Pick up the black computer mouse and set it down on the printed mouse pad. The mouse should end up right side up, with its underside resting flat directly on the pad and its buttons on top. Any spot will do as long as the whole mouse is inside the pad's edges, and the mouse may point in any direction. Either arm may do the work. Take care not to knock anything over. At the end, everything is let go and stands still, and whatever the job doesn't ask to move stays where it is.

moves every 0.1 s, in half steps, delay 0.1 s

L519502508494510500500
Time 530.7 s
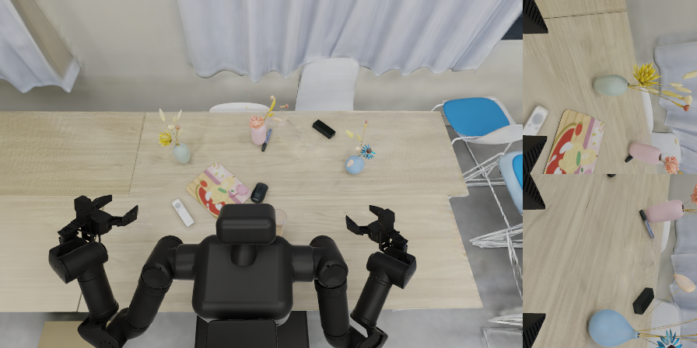C562 R601793364465556575591503541108e572769246 L380763362530557576593499463108e392766254

L539504516487522500500
L569510528477536501500
L587514535468546501500
L607522539463552503500
L613530541462554507500
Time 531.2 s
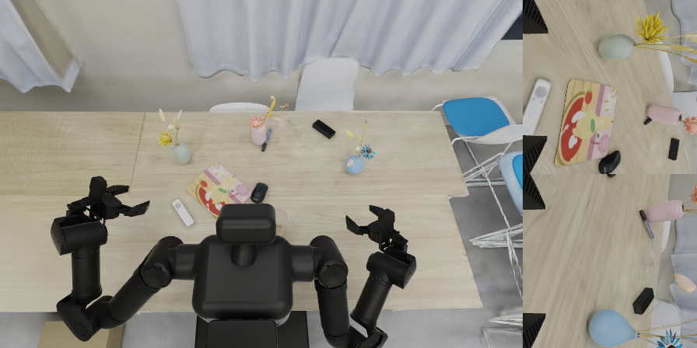C562 R601793364465556575591503541108e572769246 L395764368548570553579491440108e376755266

L615538540465550510500
L612544537467544513500
L604546528472534515500
L590546526480524517500
L590548521484516518500e512300609
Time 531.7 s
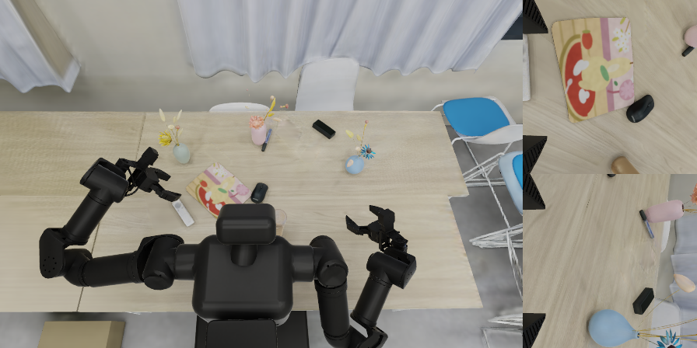C562 R601793364465556575591503541108e572769246 L426774377554584510552477418108e361728300

L585554522485508521500
L600564516489500522500
L604564515493494523500
L608558510495488522500
L607554512498482520500
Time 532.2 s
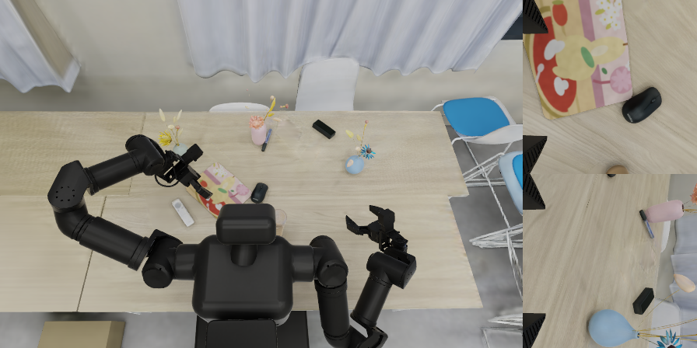C562 R601793364465556575591503541108e572769246 L452787383538592502556479420108e375691331

L610550511500476519500
L615546513502470520500
L618542511503466518500
L620540512506462514500e612520572
L606532510507464511500e595530557
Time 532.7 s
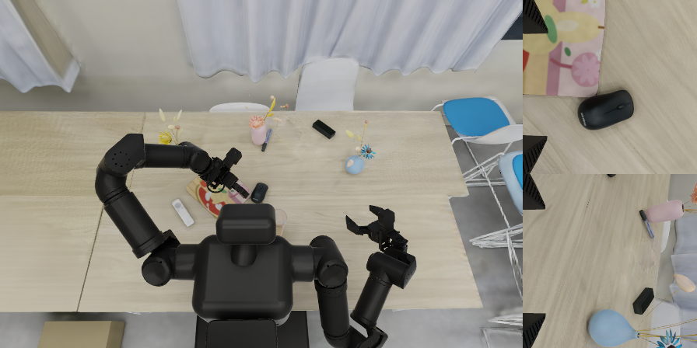C562 R601793364465556575591503541108e572769246 L481799387519597513579492440108e402686354

L596526502506468508500
L570518505506478506500
L550512501503486503500
L522504503502492501500e509530513
L508500500e491526508
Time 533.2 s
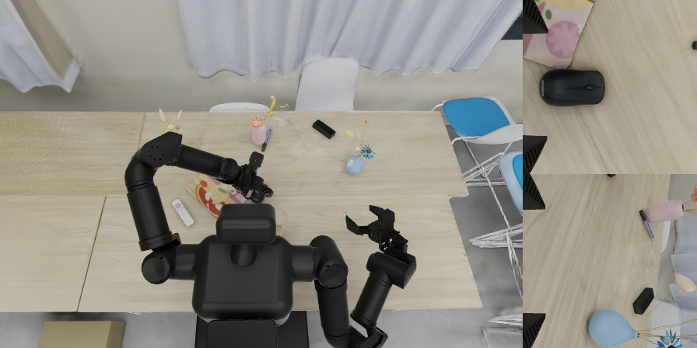C562 R601793364465556575591503541108e572769246 L499804389509597521591500459108e420691363

hold
hold
hold
hold
L502496501
L502492501
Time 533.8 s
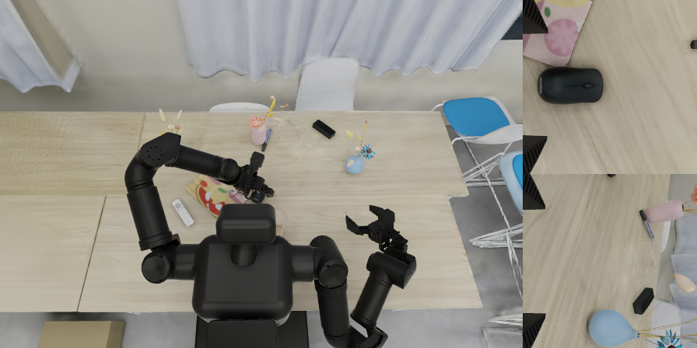C562 R601793364465556575591503541108e572769246 L500804389510597521591500459108e419694364

L500488506499504502500
L499484510499506502500e485514502
L503494511501506498500e484524504
L504508508
L503512503500502500500
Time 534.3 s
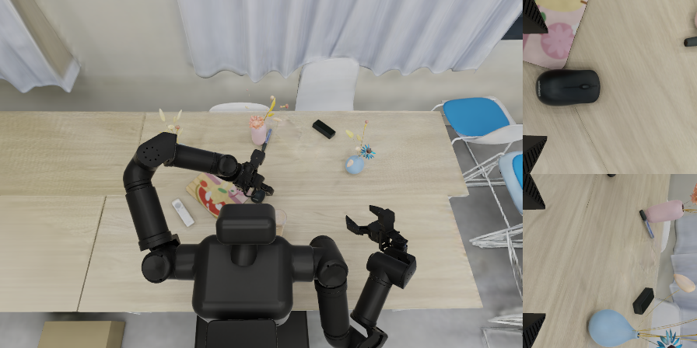C562 R601793364465556575591503541108e572769246 L500802390510597520590500456108e417696364

L501510504
L500506500e495514503
Le493514502
hold
hold
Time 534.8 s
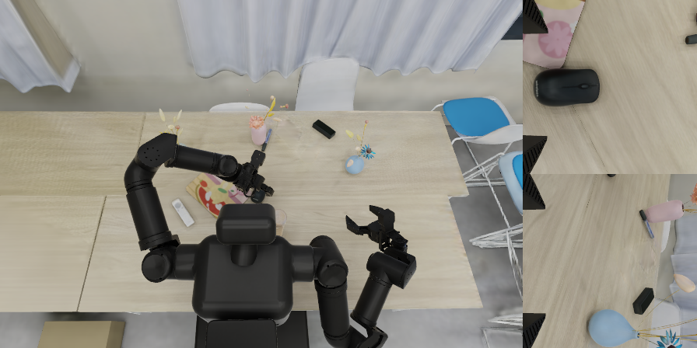C562 R601793364465556575591503541108e572769246 L500803390510597520589500455108e416699364

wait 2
L500498500
L500494500
L499490502
L500488500498502499500
L500498500
L501506503e491520503
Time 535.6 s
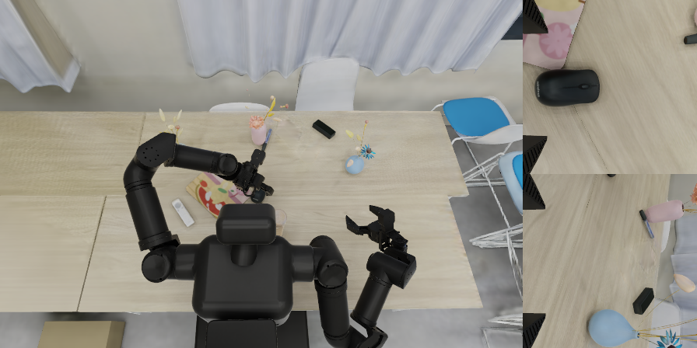C562 R601793364465556575591503541108e572769246 L500802391510597520589500454108e416698364

L500510500e491524503
L501510496
L503504499
hold
hold
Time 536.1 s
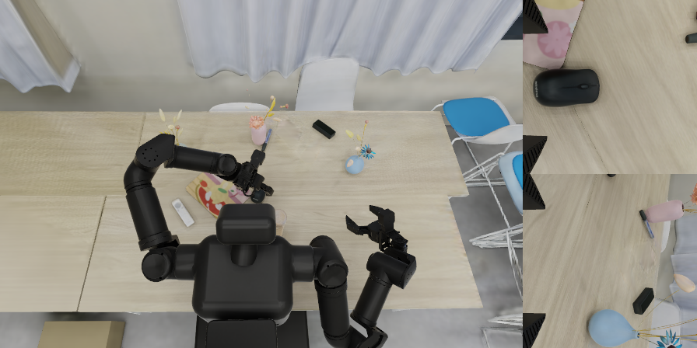C562 R601793364465556575591503541108e572769246 L500803391510598520589500454108e415701365

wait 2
L501496498
L501494498
L501490498
L501486498
L501496498
L501508498501498498500
L499512497e493518502
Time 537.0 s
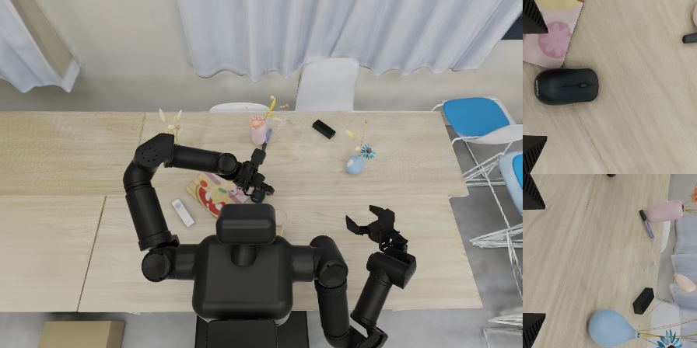C562 R601793364465556575591503541108e572769246 L500802391511597520589500455108e415700365

L497510497
L501504498
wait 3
L500498500
L500494500
L498490499
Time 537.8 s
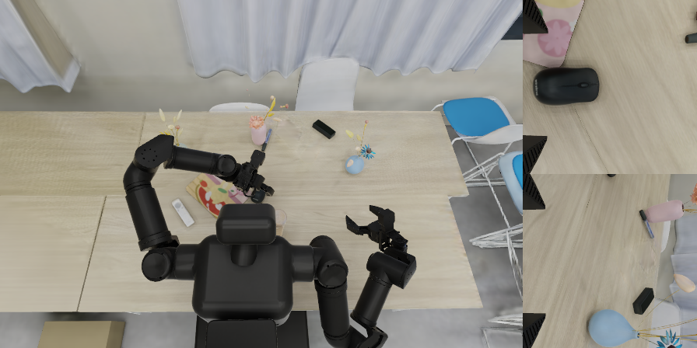C562 R601793364465556575591503541108e572769246 L500803390511597520589499455108e414702365

L497486501
L498496499
L500508500501500503500
L498512499
L499510497
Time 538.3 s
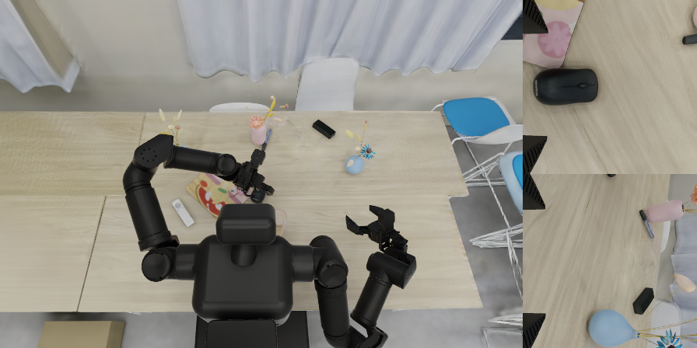C562 R601793364465556575591503541108e572769246 L500802391510597521589500455108e414702365

L498506499
L498504499e496510501
hold
hold
hold
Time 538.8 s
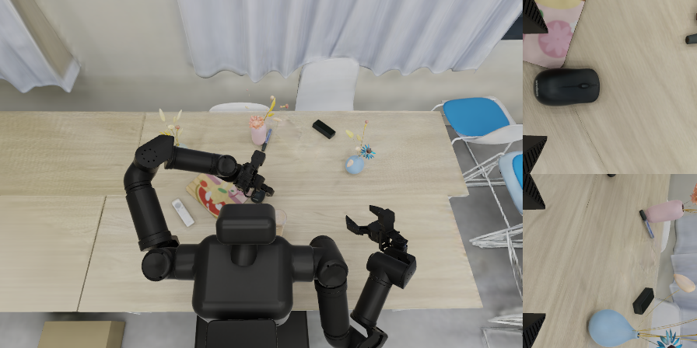C562 R601793364465556575591503541108e572769246 L500803390510597520589500455108e414703365

hold
L501516503
L503530505500498500500
L506556506498492499500
L508574509498490499500
L505574506498492499500
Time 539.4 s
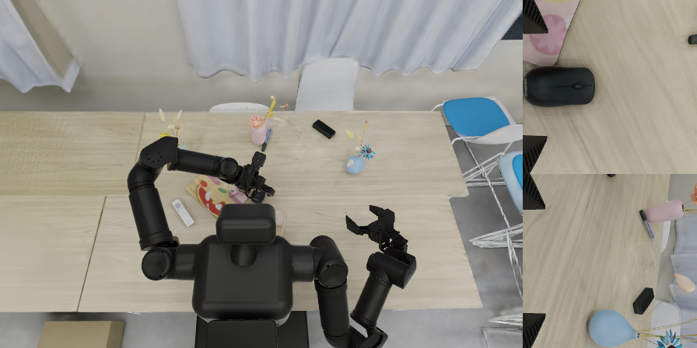C562 R601793364465556575591503541108e572769246 L501811392510597521591500458108e416708366

L503562505
L503542503
L501528503e502532501
L500514500e496524499
L501506498
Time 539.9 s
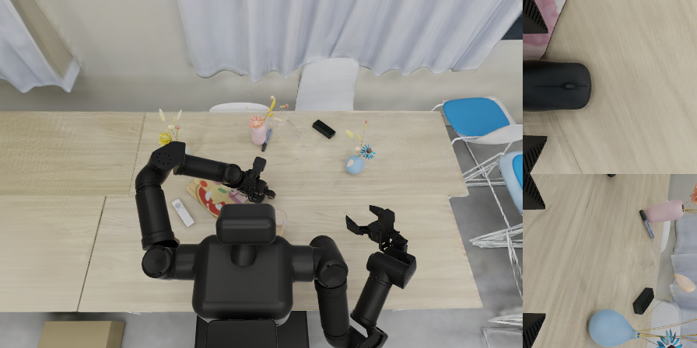C562 R601793364465556575591503541108e572769246 L502822394509597521592500460108e419716368

hold
hold
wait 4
L500500500500500500460
L500500500500500500460
L500500500500500500460
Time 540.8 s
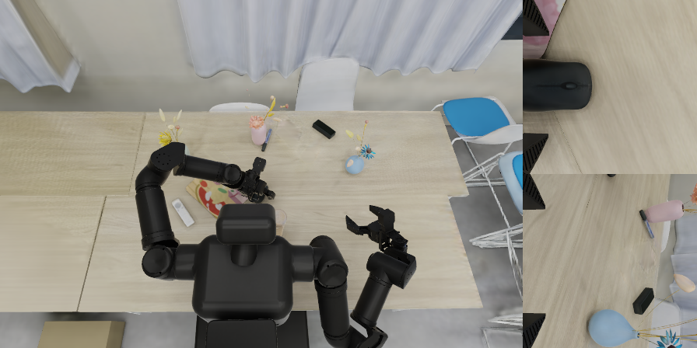C562 R601793364465556575591503541108e572769246 L502822394509597521592500461098e419717368

L500500500500500500460
L500500500500500500460
L500500500500500500460
L500500500500500500460
L500500500500500500460
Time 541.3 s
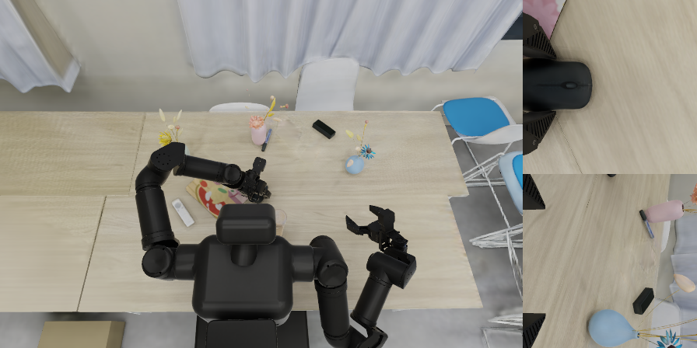C562 R601793364465556575591503541108e572769246 L502822394509597521592500461061e419717367

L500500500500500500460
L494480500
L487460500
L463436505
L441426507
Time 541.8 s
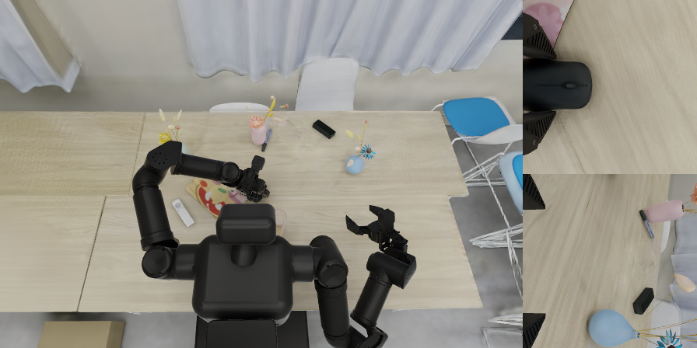C562 R601793364465556575591503541108e572769246 L499817394509597520592500461061e415714366

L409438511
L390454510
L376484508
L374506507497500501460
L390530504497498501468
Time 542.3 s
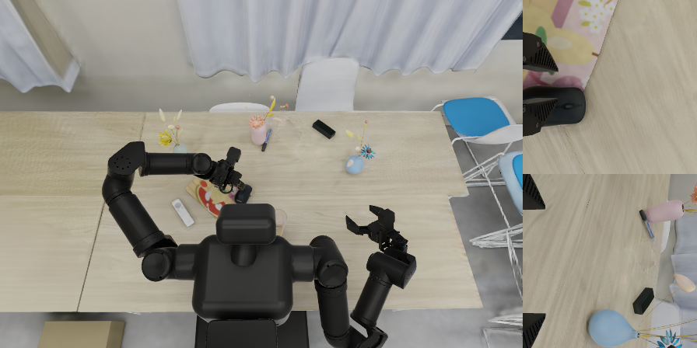C562 R601793364465556575591503541108e572769246 L474807396509597521592500460027e395706357

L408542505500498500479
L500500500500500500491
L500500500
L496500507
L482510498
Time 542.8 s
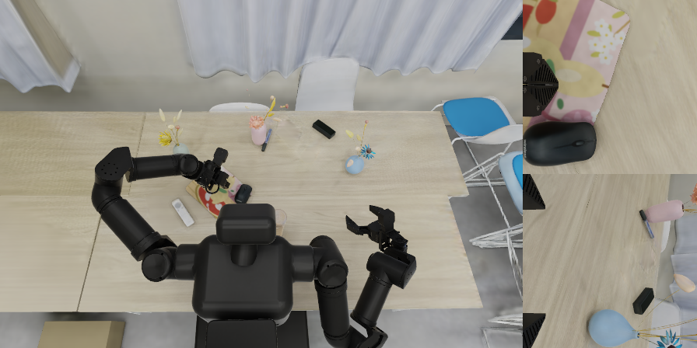C562 R601793364465556575591503541108e572769246 L462810398509597522592501460000e387707352

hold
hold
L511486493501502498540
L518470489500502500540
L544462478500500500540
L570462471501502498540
